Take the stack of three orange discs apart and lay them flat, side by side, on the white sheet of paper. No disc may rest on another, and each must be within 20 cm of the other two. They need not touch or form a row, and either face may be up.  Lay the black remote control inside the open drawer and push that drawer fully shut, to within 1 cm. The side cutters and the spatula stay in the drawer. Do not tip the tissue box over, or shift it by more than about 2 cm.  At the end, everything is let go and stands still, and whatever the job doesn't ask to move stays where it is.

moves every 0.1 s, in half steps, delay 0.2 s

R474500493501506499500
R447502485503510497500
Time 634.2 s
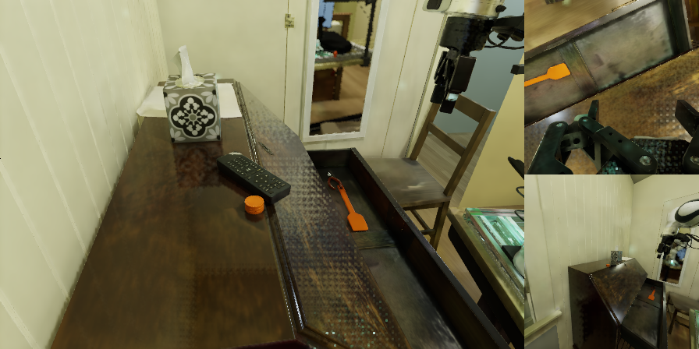C532 R595567409490599488474485405088e716505382

R398504467504520496500
R356502454504528493500
R323502446504534490500
R306502444504536487500
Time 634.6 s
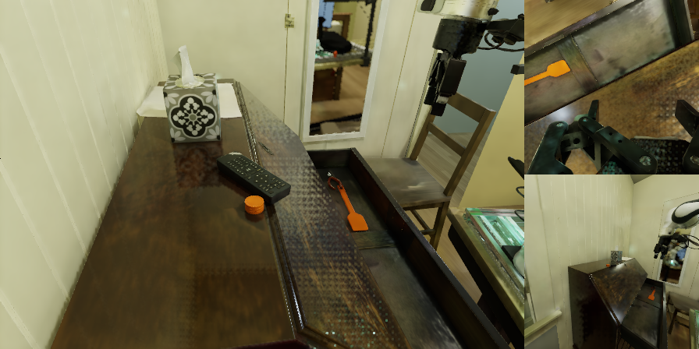C532 R586568406489599491467488406088e709502382

R297504445504538487500
R294504445502538486500
R296502446502540486500
R296500449502540486500
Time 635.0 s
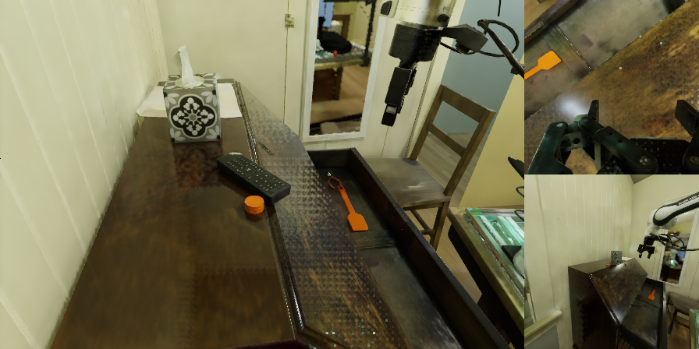C532 R557569395492600496448493415088e682496384

R296502452505538486500
R301502453503538484500
R303514453503532484500
R305524454504526487500
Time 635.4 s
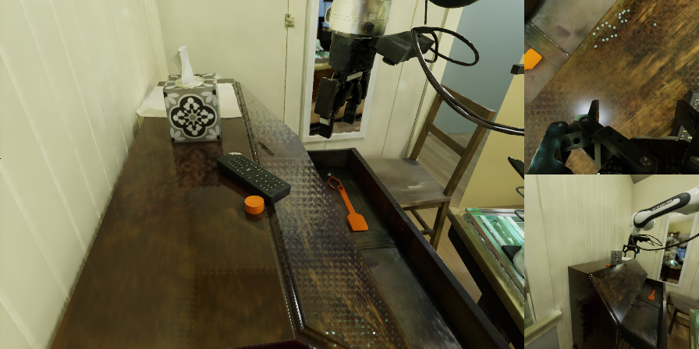C532 R530571387496600499433496426088e653499386

R332530462501518490500
R358532470501510493500
R407518484501506493500
R446502494501504496500
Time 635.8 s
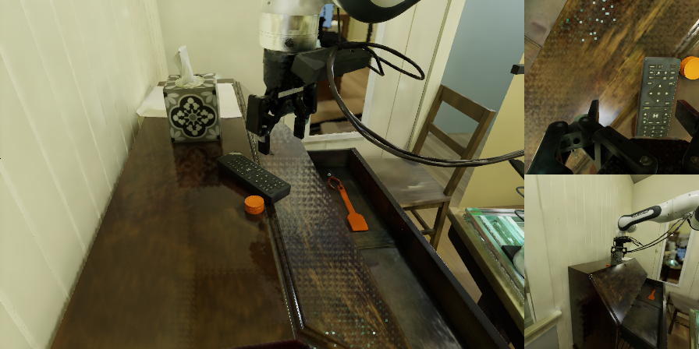C532 R507577381499600499427499431088e631508387

R473488500
R489482501
R496482502
R499486501
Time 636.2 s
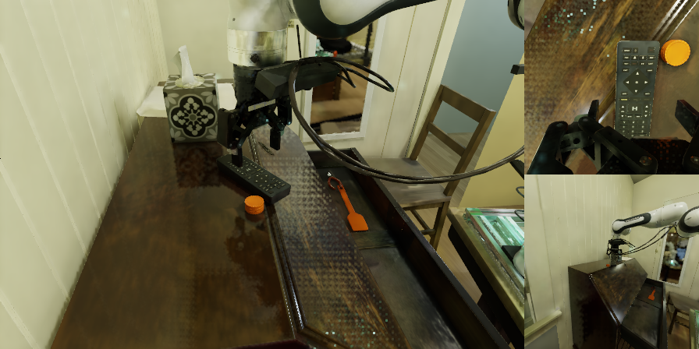C532 R502578380500600499427499432088e623514387

R497492500
hold
hold
hold
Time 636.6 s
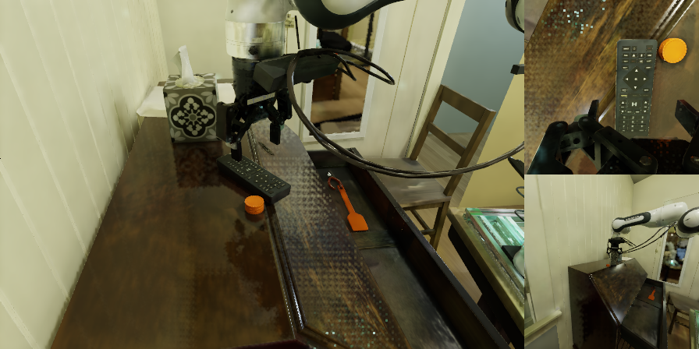C532 R502576380501600500426500432088e622514387

hold
hold
hold
R503498500
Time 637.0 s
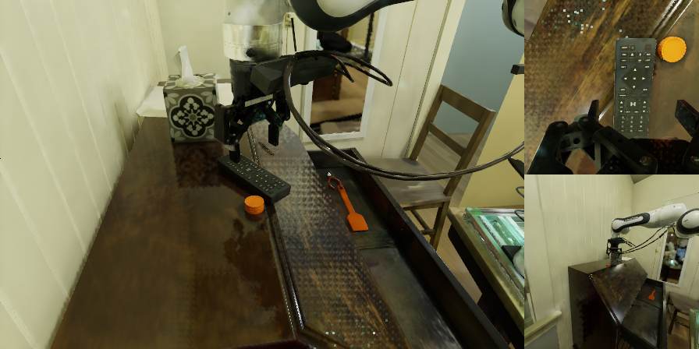C532 R501576380501600500426500433088e621515387

R503498500
R503498500
R503498500
R496528504500500500495
R488560508500500500495
R488582508500498500495
R488594508
R491572508500500503490
R495542509500500503490
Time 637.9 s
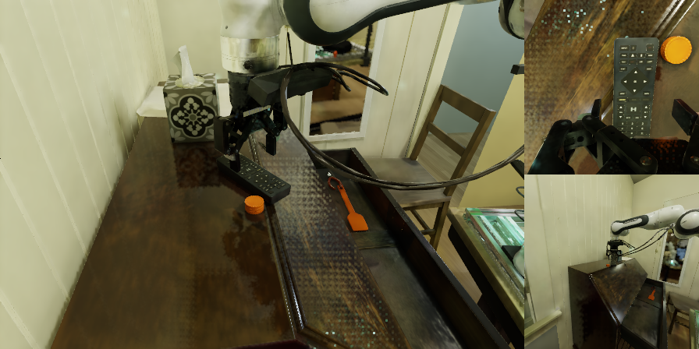C532 R500584380502600500426501432082e620516387

R498516509500500503460
R499502510502500504460
R498502509500500506460
R498502509499500504460
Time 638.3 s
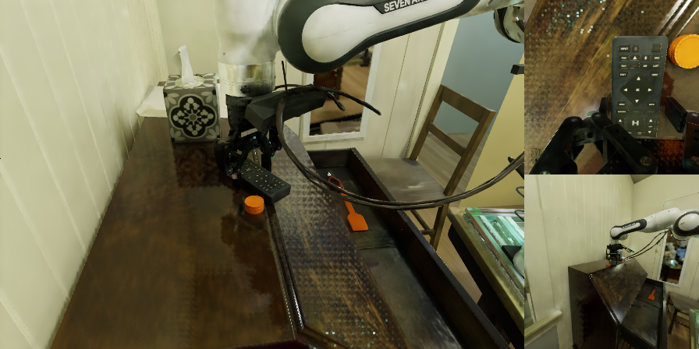C532 R500589380503600500427502432056e619517387

R502502507500500503460
R505502507499500501460
R504502504500500500460
R506502503
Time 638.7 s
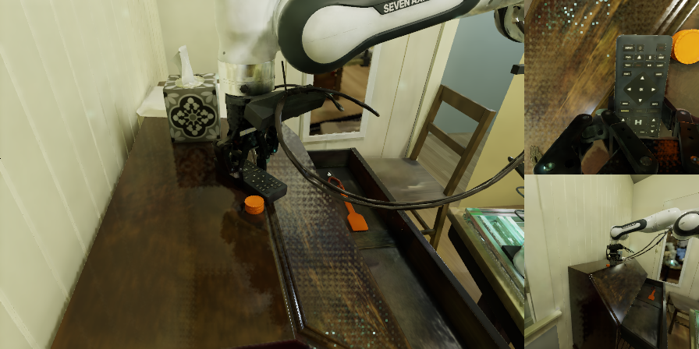C532 R499589381501600500426501432053e619517387

R510482501
R516462501
R518448500
R521438497
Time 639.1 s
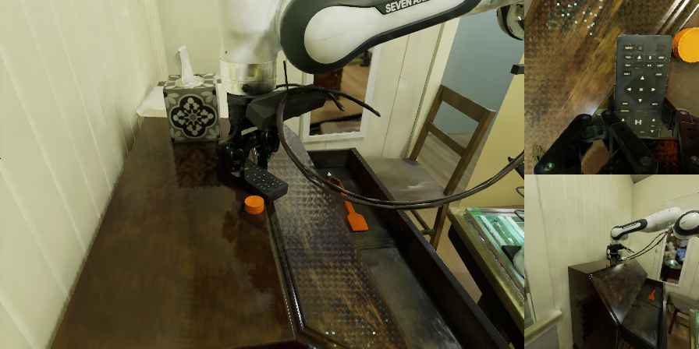C532 R500588382500600501426501433053e621516387

R520450496
R512468495
R508484494
R505492494
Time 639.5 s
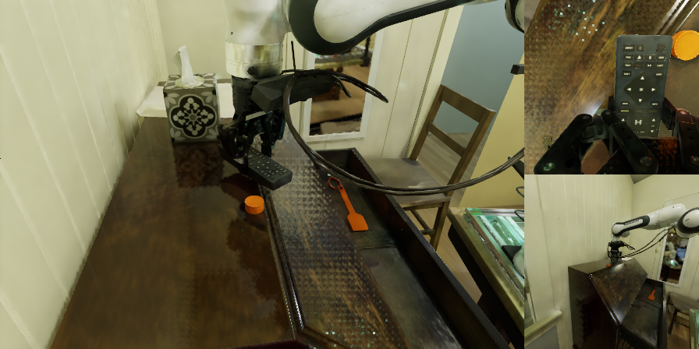C532 R502582382500600501426500433053e622514387

R505494494
R503494494
R501492493
R497492495
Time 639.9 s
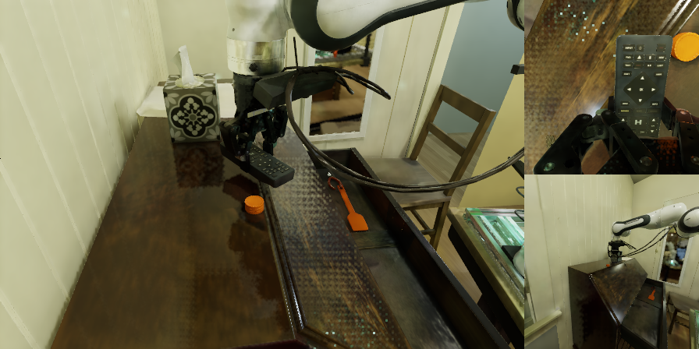C532 R503582382501600501426501433053e623514387

R496492496
R494496497
R494500497
R493504499
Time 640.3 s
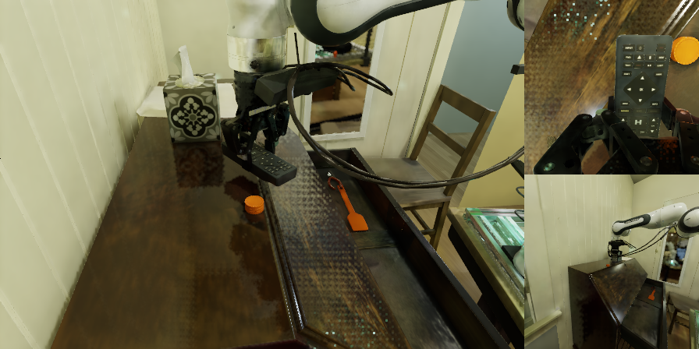C532 R503580382501600500426501432053e623514387

R493506499
R496506499
R496504499
hold
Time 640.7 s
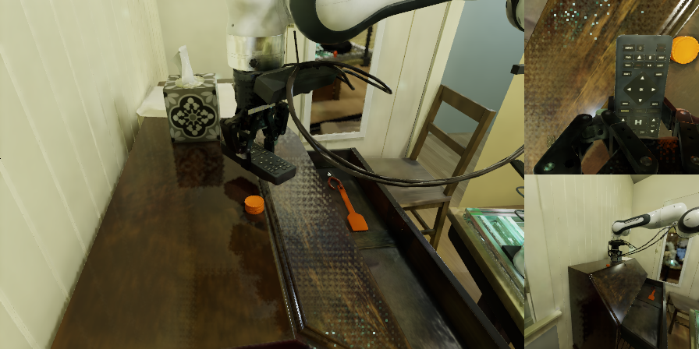C532 R502581382501600500426501432053e622514387

hold
hold
hold
hold
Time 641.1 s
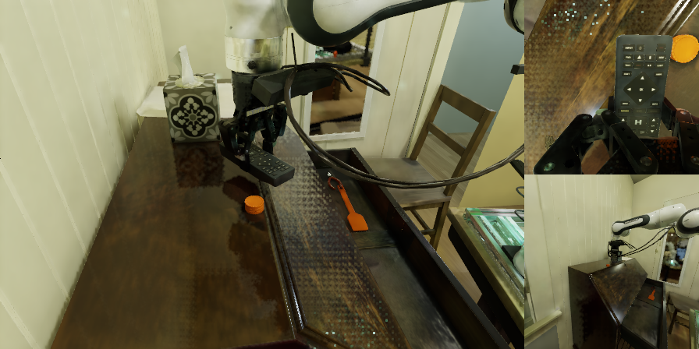C532 R502581382501600500426501432053e623514387

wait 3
R534500507
R567502515
R617510525
R658514534
R682540540500504503490
R693568542500508503490
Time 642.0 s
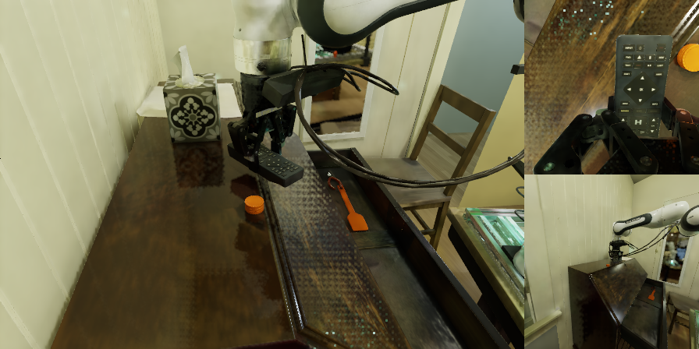C532 R510582383503600500427502432053e630509387

R691600539499512501490
R685622537499512501490
R677632533500514500490
R670632532501514501490
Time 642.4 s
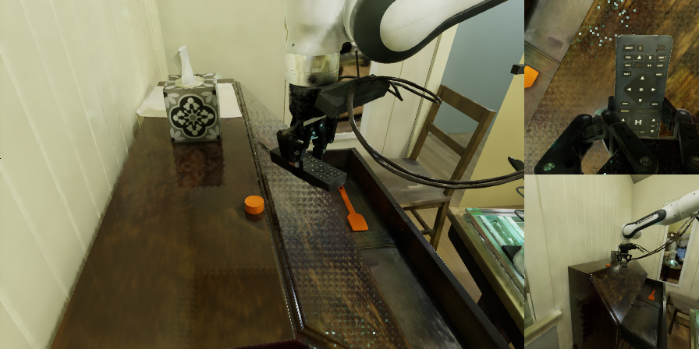C532 R533593389505600499424503435053e647500387

R666628531500516503490
R663624531500516503490
R663622531500518503490
R662620529500518503490
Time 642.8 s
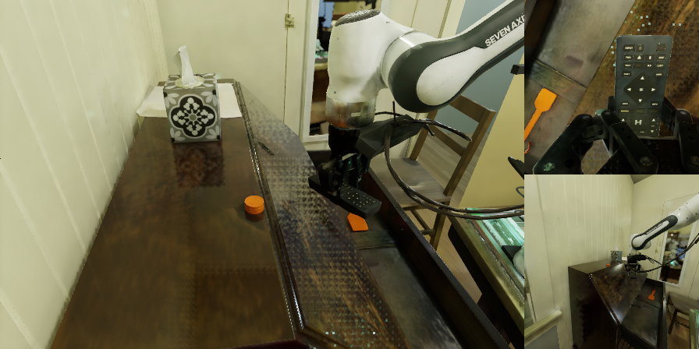C532 R554613393508600499421506440053e657497387

R656620527500518503490
R650622527500518503490
R633628522502516504490
R614632519502514504490
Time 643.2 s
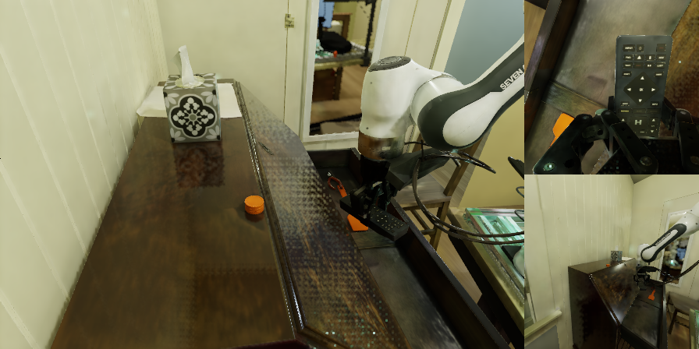C532 R576634398510599497416507446053e661496387

R588638512502512504490
R567646509500510503490
R546650506501506501490
R533654505
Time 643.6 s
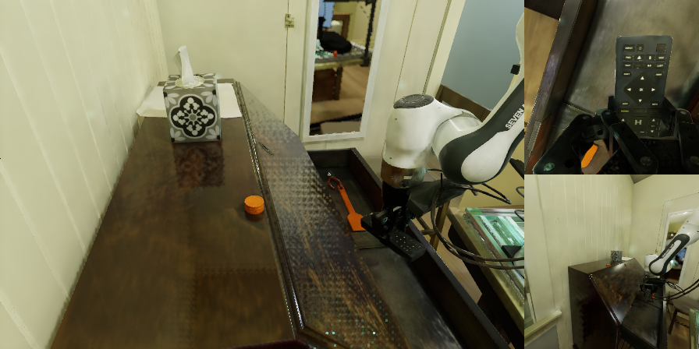C532 R587651400509600497414506449053e655498389

R524644503
R520634502
R511604502
R506580500
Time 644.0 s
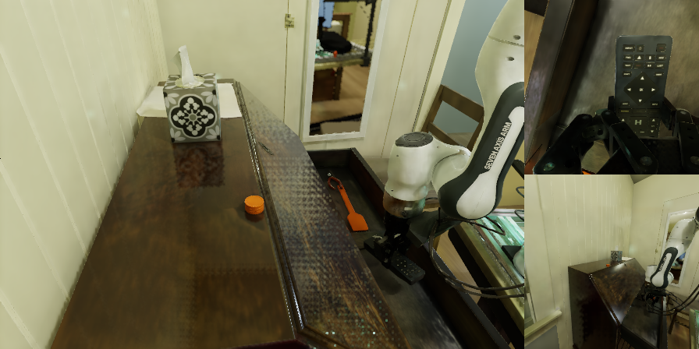C532 R591672400509600497414507450053e636505393

R503546500
R503522500
R503504500
R506498500
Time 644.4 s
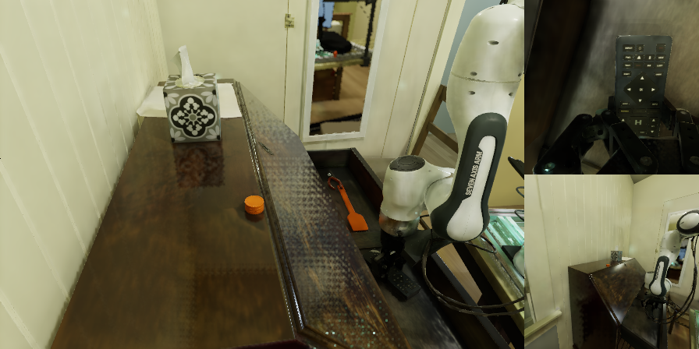C532 R591682401510599497414507450053e624513395

R508496500502502504519
R511496499500502503519
R513496498500502503519
R513496498500502503512
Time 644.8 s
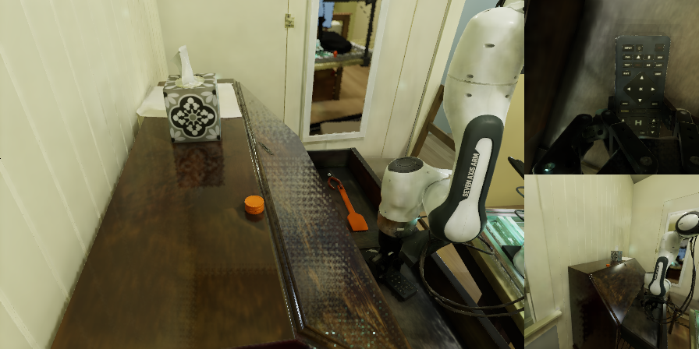C532 R590682401509600497413507450065e624514395

R511466499
R508438500
R504386501
R504346501
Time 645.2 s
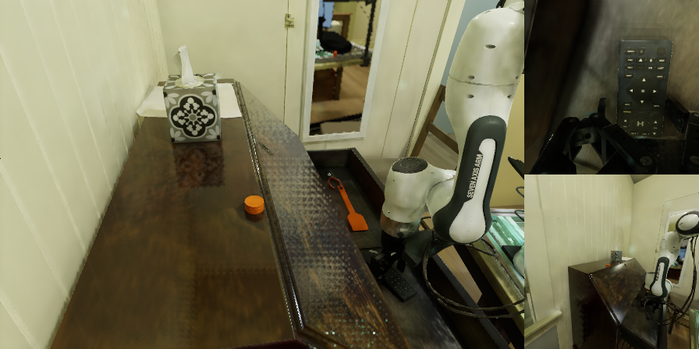C532 R591681401508600498413506451072e627511395

R518328522497486500495
R535328542496472504495
R558372570493456507489
R573418587491446508493
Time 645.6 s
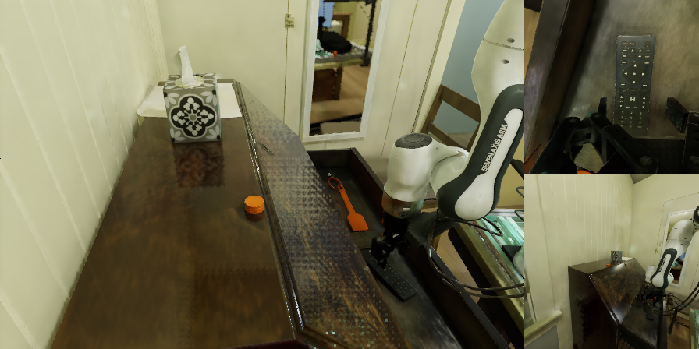C532 R591659405507600498417505445066e647501393

R579460595488440508488
R575484594486438506493
R567492593485436505488
R560494592485436505493
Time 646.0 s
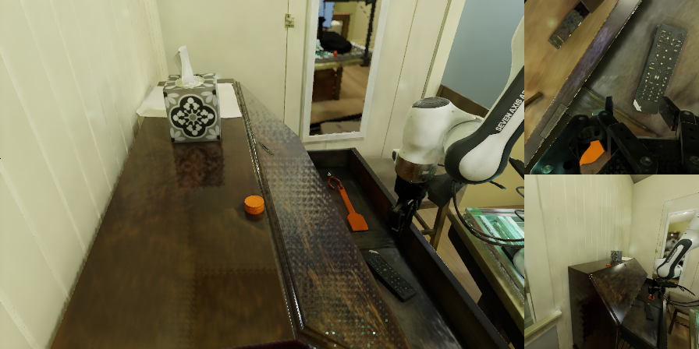C532 R602653421504600496436499423052e661496393

R558494595482434505488
R555492598482432505493
R554492608480428504486
R553494617480426504491
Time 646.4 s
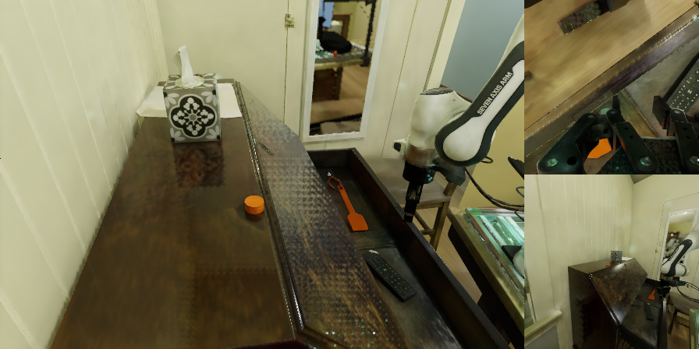C532 R611653433504600491460493409039e664496397

R550498618480428501487
R549502616482430500493
R533506592483444498492
R521506570486458498500
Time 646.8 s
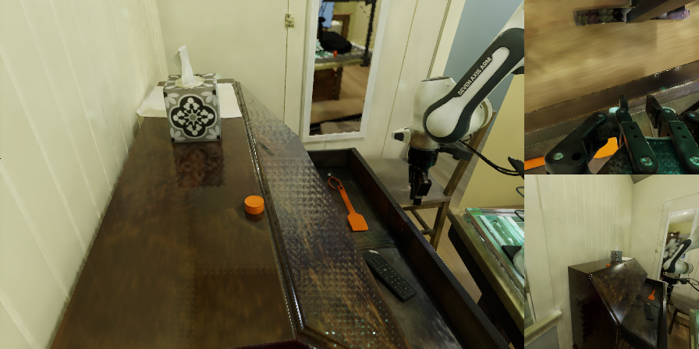C532 R621652450506599485495486401023e663497401

R506506541489474498500
R495504520493484499500
R489500509494490500500
R489498503493494502500
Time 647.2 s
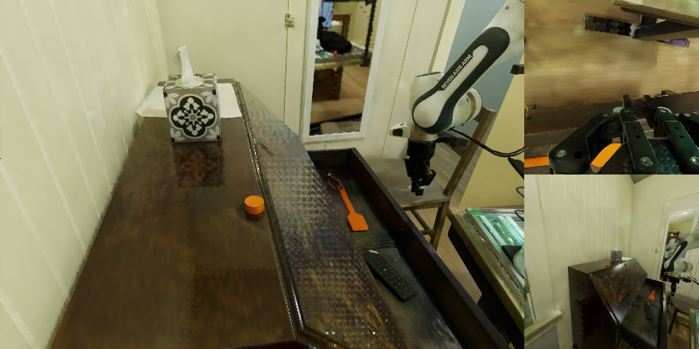C532 R626653458511598483510482402020e658498405

R486496504495496503500
R486496504495496503500
R489496503
R492498503
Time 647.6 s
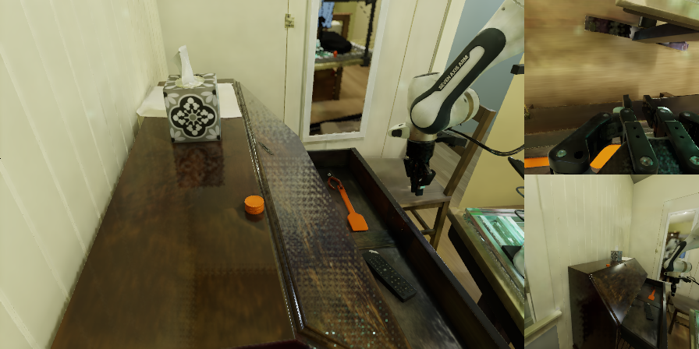C532 R625653459511598482512481403020e657499405

R494500500
hold
hold
hold
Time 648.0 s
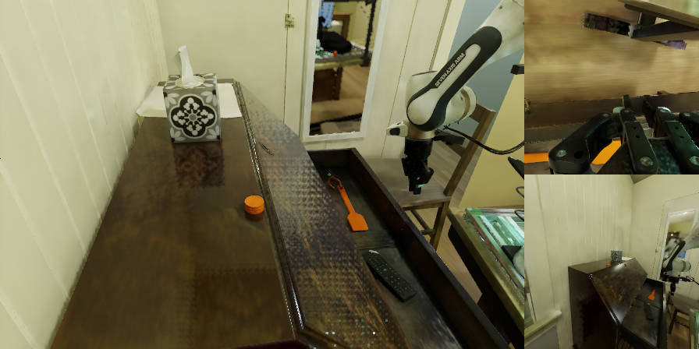C532 R624653459510598481513480403020e657499405

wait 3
R496528499500502503500
R490558499500504506500
R482588500500502508500
R479610503502502507500
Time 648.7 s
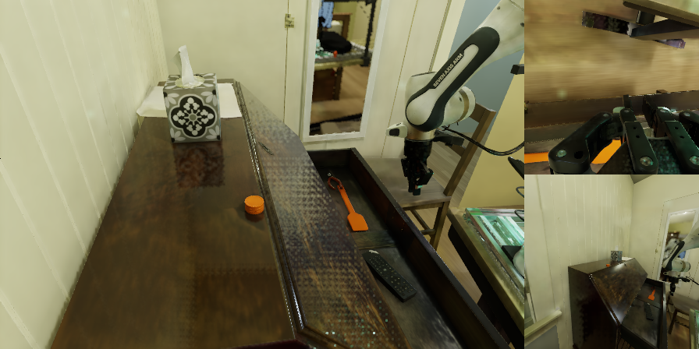C532 R622654458508598479512479403020e653501407

R476592506
R471566509
R465536512503498500500
R460514512
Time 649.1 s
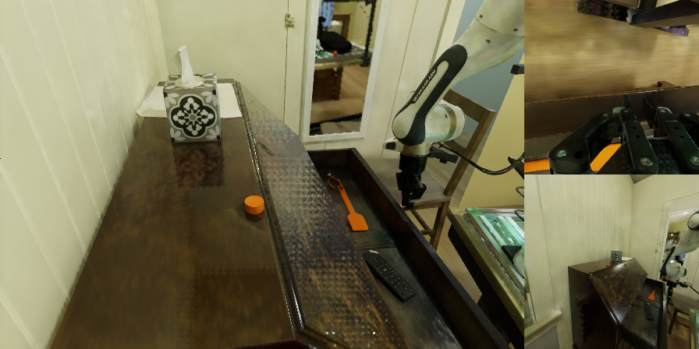C532 R618668456505597478512477403020e643506412

R447502511503500508500
R430498507504502514500
R405496504501502520500
R388496502501502523500
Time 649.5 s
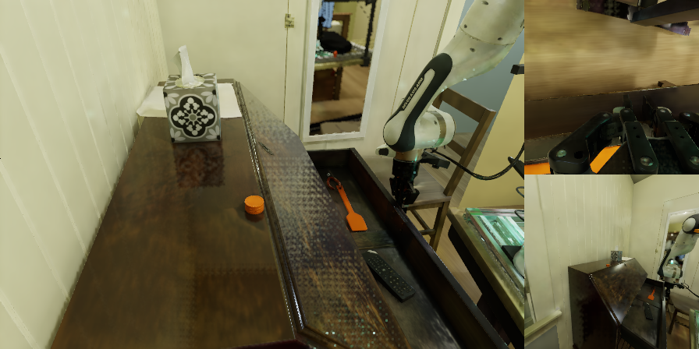C532 R614669455503597477512477403020e639508413

R381496501501502523500
R378494501501504525500
R380494502501504525500
R383494502501502525500
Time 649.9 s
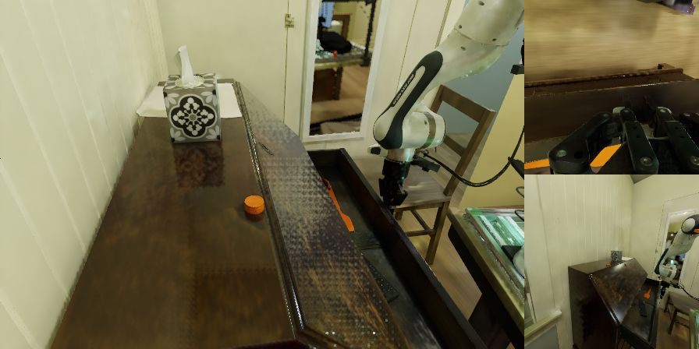C532 R599669454490596475513477404020e638510414

R385494502503502524500
R387494503501502523500
R386494505503502524500
R384494504501502525500
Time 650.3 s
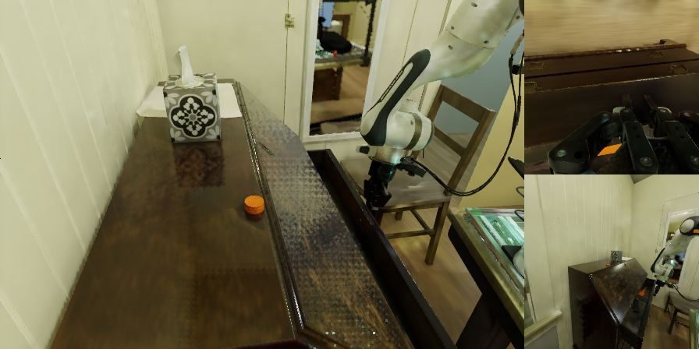C532 R586669452480595474514476404020e636512416

R384494504501502525500
R383494505503502524500
R393494506503502521500
R403496507504502517500
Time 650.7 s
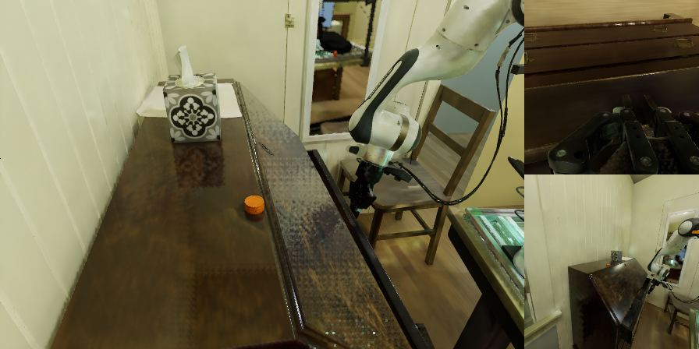C532 R570669450468591472515476404020e633514418

R420496509503500511500
R437498511505500507500
R450498511504500504500
R458498511
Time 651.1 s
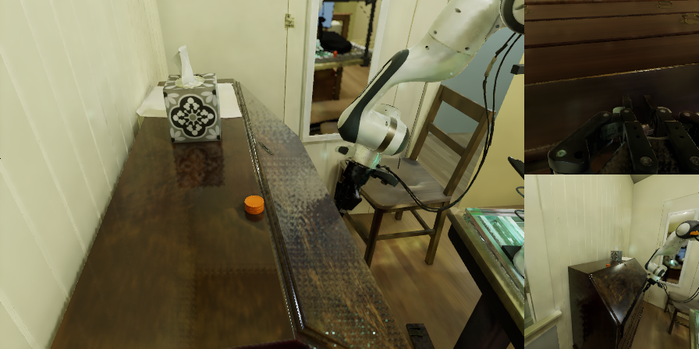C532 R561668449463589472517477404020e631516419

R468500512
R474500511
R478500513504504498500
R481500512504504498500
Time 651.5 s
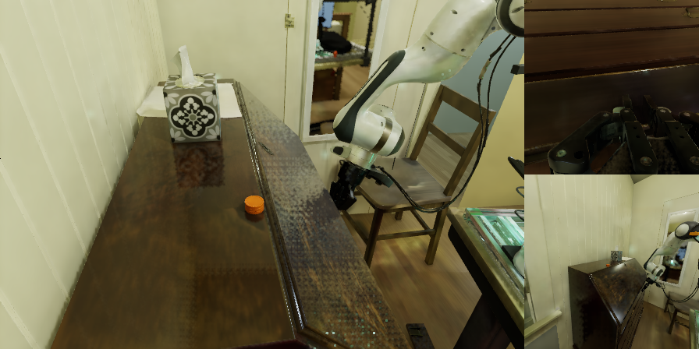C532 R558668449462588472518477404020e630517419

R482500511504504498500
R482500511504504498500
R485500511
R488500511
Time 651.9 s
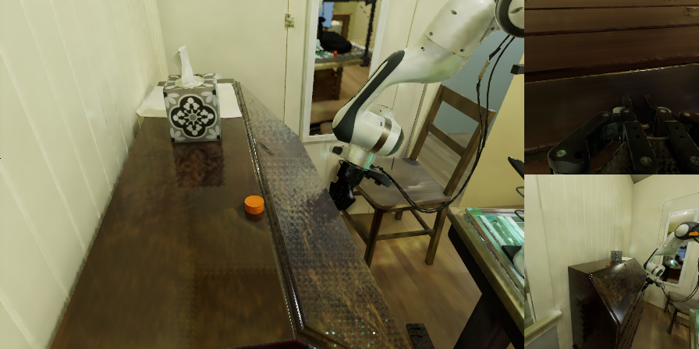C532 R557668449462588472517477404020e629518419

R493500507
R495500506
R496498504
R495498503
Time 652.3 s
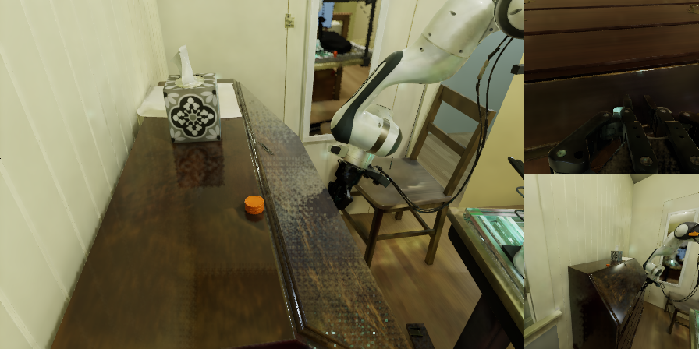C532 R557668450463589474516478404020e629518419

R495498503
R495498503
R495498503
R495498503
R495498503
R495498503
R495498503
R520478502
R547456502
R583418494
R622386483
R610360440500500503500
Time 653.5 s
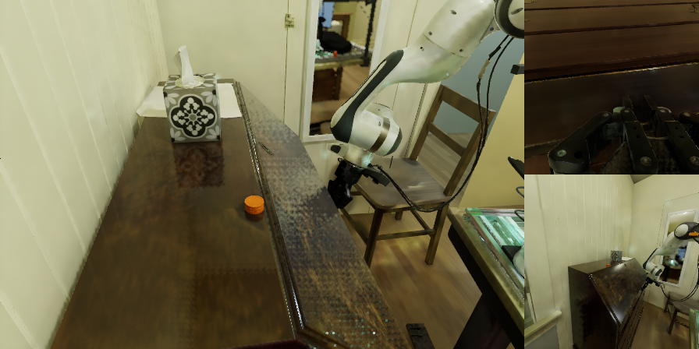C532 R558664453461589476515480403020e633514416

R587348400500502503500
R542352366502504504506
R511364346503504503506
R493378346504504501507
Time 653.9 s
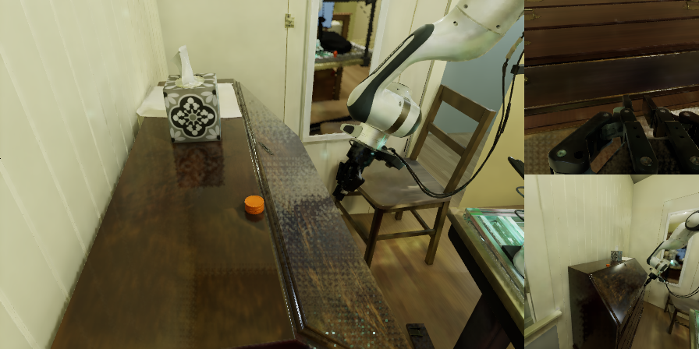C532 R561646447457588478514482403022e643505407

R489390356507506501500
R489398369508508500505
R491402379510508501500
R490404386510510501505
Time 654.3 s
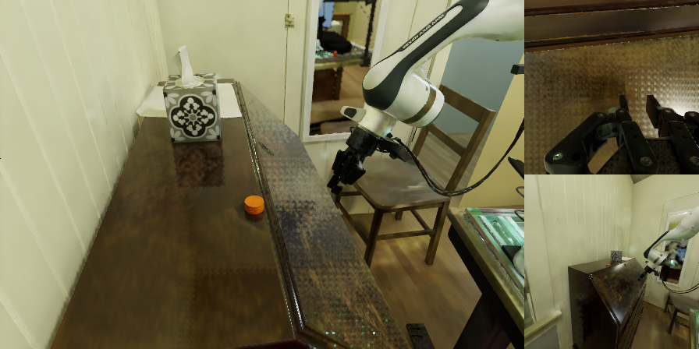C532 R548623422452586482511485402030e657497392

R487406392511510499500
R486410396511510499505
R482412400513510501500
R475412405511510502505
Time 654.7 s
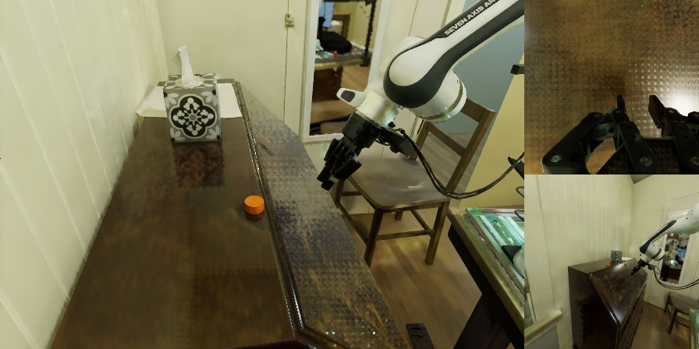C532 R537605403449585487507489401036e665495383

R468414410513510501500
R464416417513512501505
R460418424513512498500
R456422426513514498505
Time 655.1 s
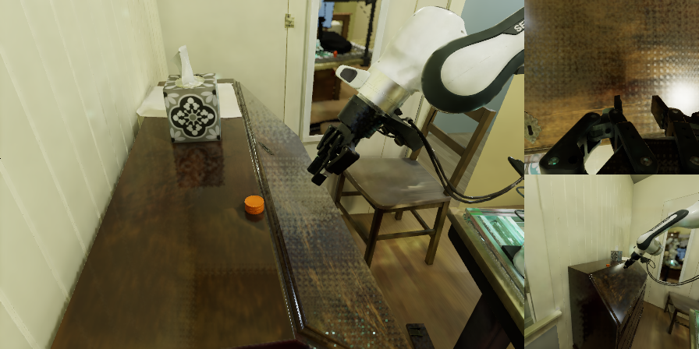C532 R528589385444583492504493400041e670495377

R453426426512514495500
R438454434511512494500
R425480440512510492500
R423524469509508490500
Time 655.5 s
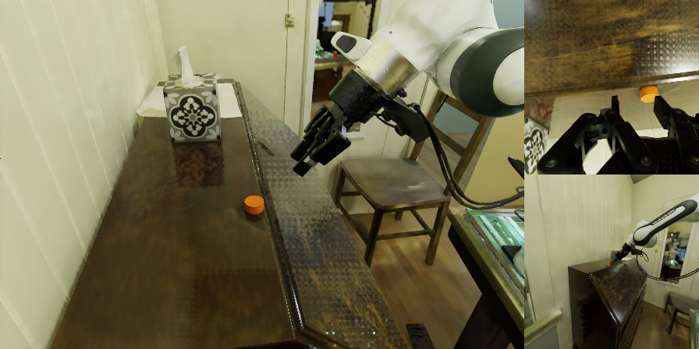C532 R517572367440580498499497400046e667496374

R427554491505506488500
R435570509501504487500
R441576515499502486500
R464566516501500487500
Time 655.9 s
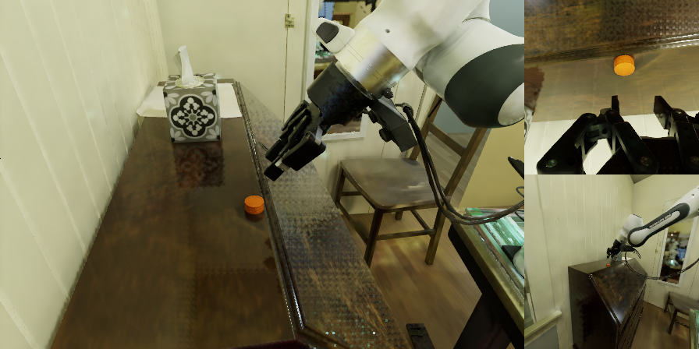C532 R505570359439579504495501400046e657497379

R487556515501498487500
R506546514505498488500
R519538512508500488500
R526534513512500489500
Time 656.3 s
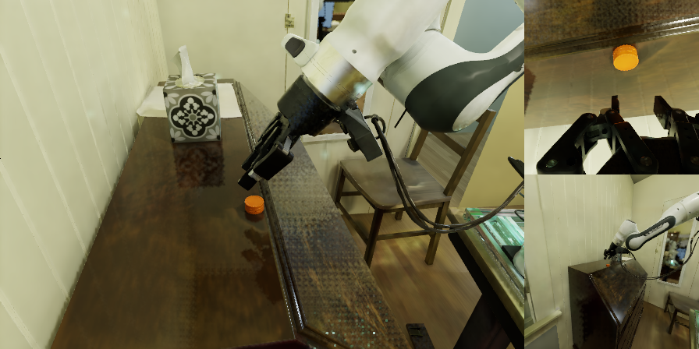C532 R497574359439579499495495400046e647500390

R528536514514500488500
R524532516511500491500
R518524513508500494500
R513516512
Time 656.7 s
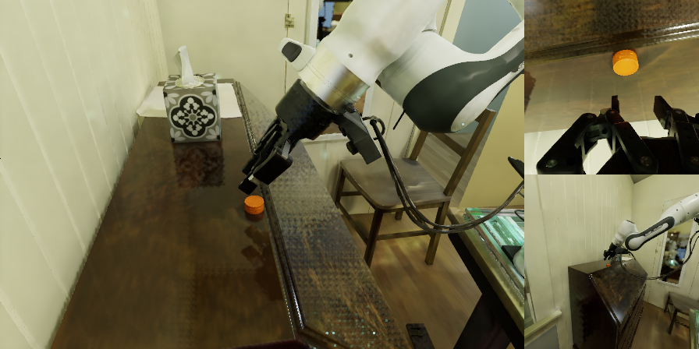C532 R499576359442582502495499400046e646500391

R509508508
R506502508
R503498508
R502496507
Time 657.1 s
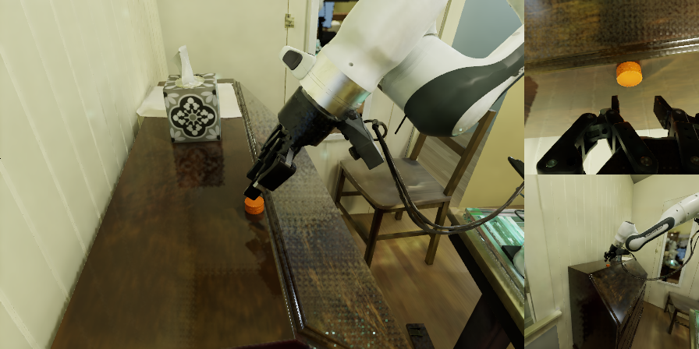C532 R500579360444583503495500400046e646500391

R502496504
hold
hold
hold
